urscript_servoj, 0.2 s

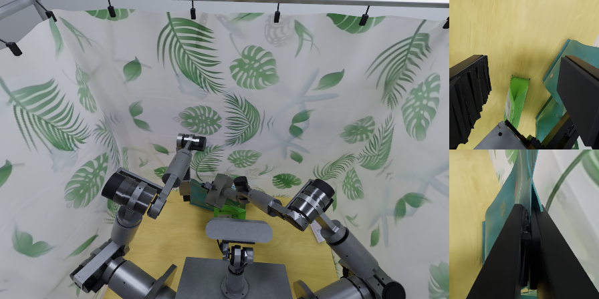R joints 67 113 93 71 -69 -13 52, 423 149 221, 50 62 -61, 87 -36 34, 1. L joints -105 106 107 -94 157 84 -108, 338 214 300, -14 4 -99, 97 22 -13, 50. Camera -109 22 1135, 65 4 -76, 7 -100 1
servoj([1.1721, 1.9791, 1.6310, 1.2360, -1.2063, -0.2279, 0.9064]) # right
rq_move(251) # right
servoj([-1.8367, 1.8418, 1.8716, -1.6475, 2.7349, 1.4590, -1.8884]) # left
rq_move(76) # left

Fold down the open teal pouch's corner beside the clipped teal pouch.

servoj([1.1528, 1.9876, 1.6159, 1.2336, -1.1959, -0.2407, 0.9041]) # right
rq_move(255) # right
rq_move(80) # left
